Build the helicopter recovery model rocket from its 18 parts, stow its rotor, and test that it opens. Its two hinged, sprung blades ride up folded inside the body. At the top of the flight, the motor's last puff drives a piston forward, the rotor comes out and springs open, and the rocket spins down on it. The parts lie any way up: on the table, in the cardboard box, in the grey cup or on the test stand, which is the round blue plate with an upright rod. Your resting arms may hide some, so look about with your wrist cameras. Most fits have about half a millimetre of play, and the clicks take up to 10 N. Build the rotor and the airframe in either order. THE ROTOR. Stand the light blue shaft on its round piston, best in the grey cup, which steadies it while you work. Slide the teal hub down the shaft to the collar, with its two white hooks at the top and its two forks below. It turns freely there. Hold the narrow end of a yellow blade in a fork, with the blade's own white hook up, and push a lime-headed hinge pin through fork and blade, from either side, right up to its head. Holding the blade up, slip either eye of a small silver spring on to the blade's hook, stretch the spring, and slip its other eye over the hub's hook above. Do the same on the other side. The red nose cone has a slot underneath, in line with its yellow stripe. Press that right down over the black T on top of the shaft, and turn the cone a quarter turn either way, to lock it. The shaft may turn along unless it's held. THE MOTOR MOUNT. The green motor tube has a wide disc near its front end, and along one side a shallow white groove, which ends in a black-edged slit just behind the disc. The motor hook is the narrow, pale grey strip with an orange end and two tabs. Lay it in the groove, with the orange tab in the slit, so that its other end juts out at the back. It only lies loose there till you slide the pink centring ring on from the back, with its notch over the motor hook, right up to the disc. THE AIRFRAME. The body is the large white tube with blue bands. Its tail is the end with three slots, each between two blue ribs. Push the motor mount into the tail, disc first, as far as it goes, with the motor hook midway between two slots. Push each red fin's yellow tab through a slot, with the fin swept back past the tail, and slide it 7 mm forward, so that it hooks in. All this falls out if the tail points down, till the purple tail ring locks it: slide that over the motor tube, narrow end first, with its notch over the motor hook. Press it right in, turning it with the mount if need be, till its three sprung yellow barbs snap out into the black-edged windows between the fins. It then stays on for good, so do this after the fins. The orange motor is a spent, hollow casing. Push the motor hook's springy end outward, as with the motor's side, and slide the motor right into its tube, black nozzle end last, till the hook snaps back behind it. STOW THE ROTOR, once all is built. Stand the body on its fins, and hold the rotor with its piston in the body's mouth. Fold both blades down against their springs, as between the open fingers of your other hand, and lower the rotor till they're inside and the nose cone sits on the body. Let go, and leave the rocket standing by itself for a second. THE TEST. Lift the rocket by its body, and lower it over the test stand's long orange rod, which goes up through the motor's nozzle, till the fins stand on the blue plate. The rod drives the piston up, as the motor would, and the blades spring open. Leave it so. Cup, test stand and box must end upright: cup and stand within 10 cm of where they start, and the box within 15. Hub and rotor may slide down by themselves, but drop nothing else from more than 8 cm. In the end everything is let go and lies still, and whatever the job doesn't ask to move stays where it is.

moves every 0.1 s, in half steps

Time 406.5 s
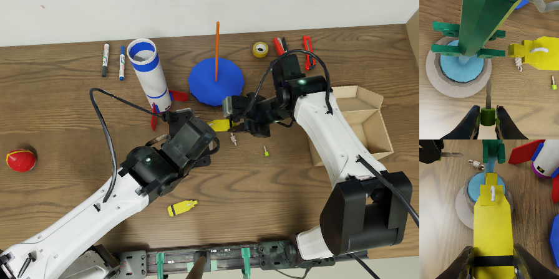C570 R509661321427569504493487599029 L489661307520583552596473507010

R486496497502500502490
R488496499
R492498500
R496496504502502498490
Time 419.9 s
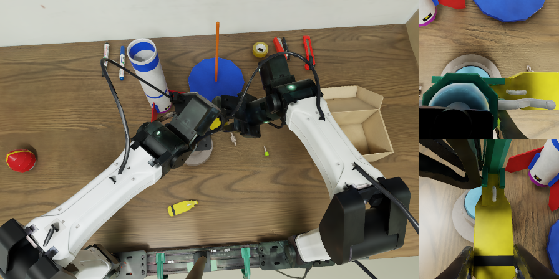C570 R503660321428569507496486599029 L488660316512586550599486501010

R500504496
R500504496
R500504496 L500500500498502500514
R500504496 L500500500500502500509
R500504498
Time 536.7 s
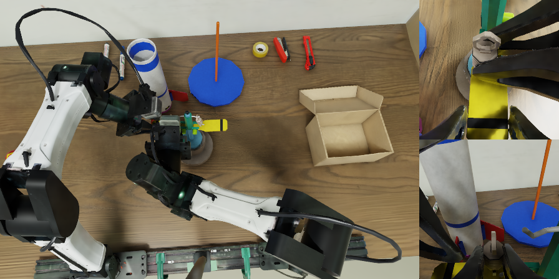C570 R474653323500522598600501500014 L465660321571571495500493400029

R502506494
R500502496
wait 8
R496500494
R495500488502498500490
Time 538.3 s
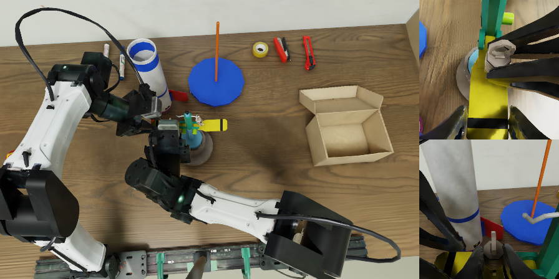C570 R473654321500521598600499501014 L465660321571571495500493400029

hold
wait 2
R500500502
R502498504502500502490
R502498504
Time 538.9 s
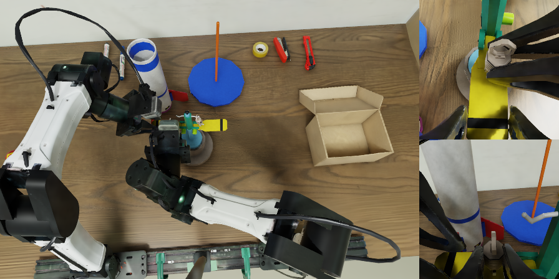C570 R473654321499520598600500501014 L465660321571571495500493400029

R502500504
R502500504
hold
hold
R502500504
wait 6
R498498502
R496496502500498504490
R500498502500500502490
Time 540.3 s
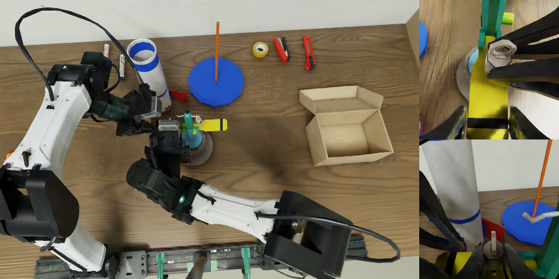C570 R473654321499520598600500501014 L465660321571571495500493400029

R502500502
R504500502
hold
hold
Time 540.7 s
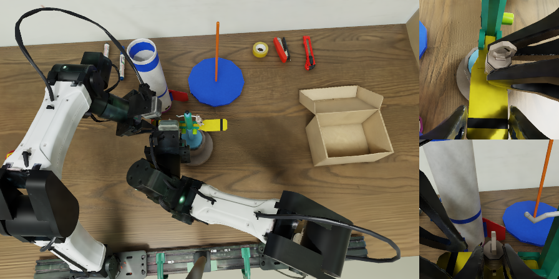C570 R473654321498520598600500502014 L465660321571571495500493400029

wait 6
R502494502
R500490502502504502490
R494488498
R490488495502502500490
R486486495
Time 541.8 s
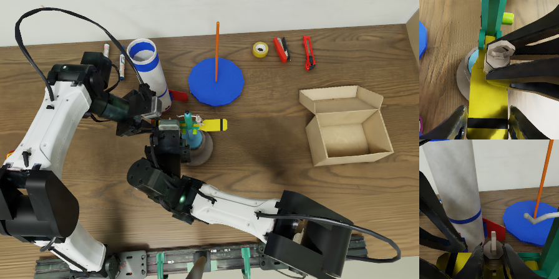C570 R473654321498520598600500502014 L465660321571571495500493400029

R486488497
R490490501500502500490
R490490501
R490490499
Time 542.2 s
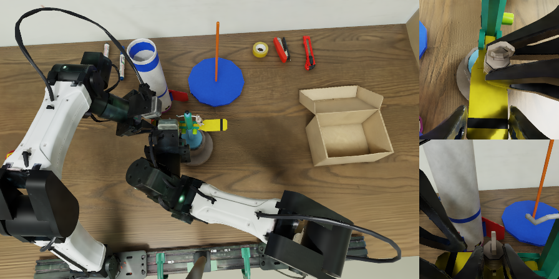C570 R473654321498521598600499502014 L465660321571571495500493400029

R488490499
R488490499
R488490499
R490490499
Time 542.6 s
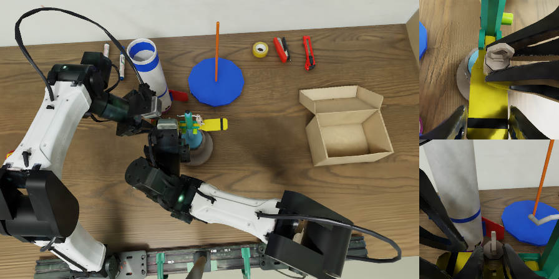C570 R473654321499521598600499502014 L465660321571570495500493400029

R492492502
R494496500
L498504498
L498504498
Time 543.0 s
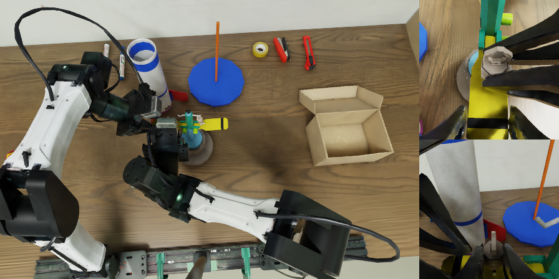C570 R472653322499521598600500501014 L465660321571570495500493400029

L498504498
L498504498
L498504498
hold
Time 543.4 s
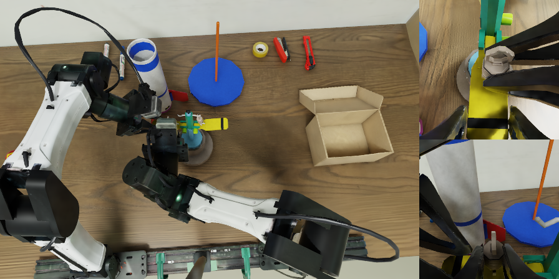C570 R472653321500521598600500501014 L465660321571570495500493400029

L498502498
hold
hold
hold
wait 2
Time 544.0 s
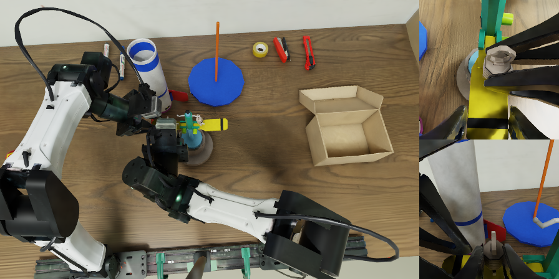C570 R472653321499521598600500501014 L465660321571570495501493400029

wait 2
R506502502
R510506505500500498490
R516510505
R522514505498502494490
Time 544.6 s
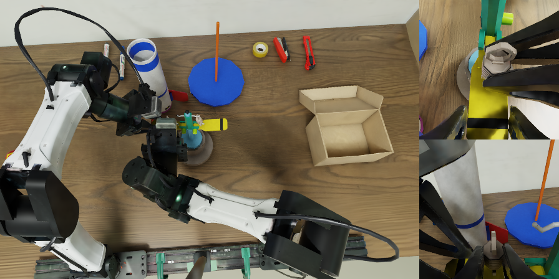C570 R471652321499520598600502501014 L465660321571571496501493400029

R522514505498500492490
R522512503498500494490
R520514501498500494490
R516514499496500494490
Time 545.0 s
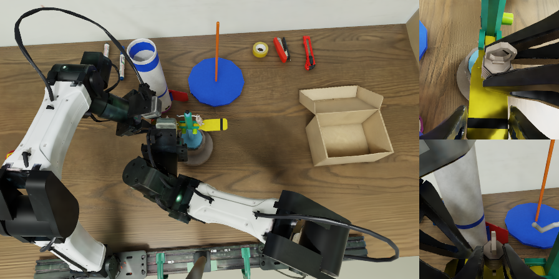C570 R472652321499519598600502501014 L465660321571571496501493400029

R516512501496500494490
R518512503498500494490
R518510503
R518510503
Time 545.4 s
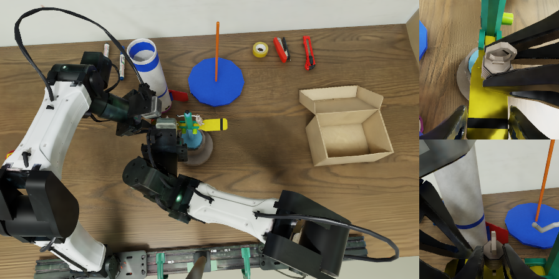C570 R472652321499519598600502501014 L465660321571571496501493400029

R518512503496500494490
R514508501
R510502501
R508498500
